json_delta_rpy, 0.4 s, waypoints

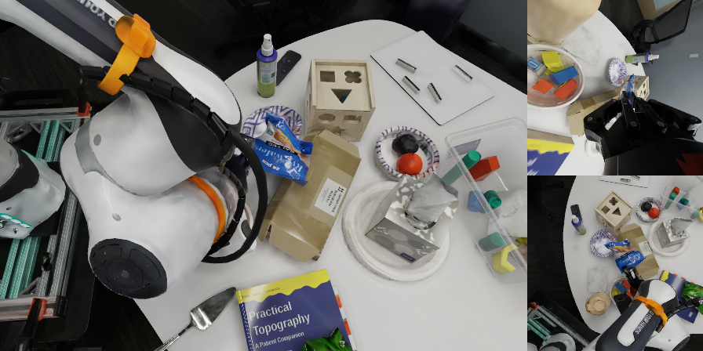R 473 -28 216, 30 67 -68, 35 58 73, 12. Camera 479 -322 739, 3 45 -89, 100 -7 0

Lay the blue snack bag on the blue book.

{"arm": {"position": {"x": -17.6, "y": -126.4, "z": -23.0}, "rotation": {"roll": -2.6, "pitch": -11.5, "yaw": -25.9}}}
